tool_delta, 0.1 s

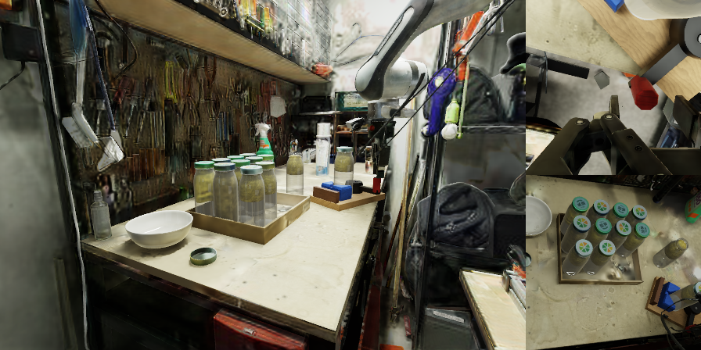R 365 159 816, 0 100 0, 22 0 98, 54. Camera 262, 0 19 98, 100 1 0

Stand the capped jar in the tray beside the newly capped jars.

R501501498500500500501
